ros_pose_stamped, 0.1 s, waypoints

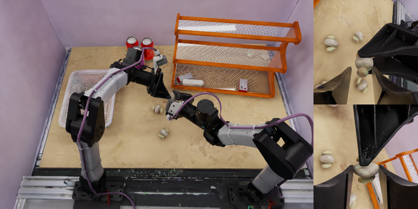R 344 15 165, 63 77 -11, 59 -39 70, 42. L 359 34 172, -6 -92 -38, -81 -18 56, 36. Camera -158 29 963, 51 5 -86, 3 -100 -4
right_pose: {position: {x: 0.3444, y: 0.0153, z: 0.1651}, orientation: {x: -0.501, y: -0.552, z: -0.666, w: 0.031}}
right_gripper: {position: 0.0420}
left_pose: {position: {x: 0.3590, y: 0.0342, z: 0.1717}, orientation: {x: 0.731, y: -0.394, z: 0.232, w: 0.507}}
left_gripper: {position: 0.0356}

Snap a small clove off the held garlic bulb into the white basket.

right_pose: {position: {x: 0.3446, y: 0.0141, z: 0.1609}, orientation: {x: -0.503, y: -0.553, z: -0.664, w: 0.029}}
right_gripper: {position: 0.0000}
left_pose: {position: {x: 0.3596, y: 0.0351, z: 0.1730}, orientation: {x: 0.729, y: -0.400, z: 0.233, w: 0.505}}
left_gripper: {position: 0.0357}
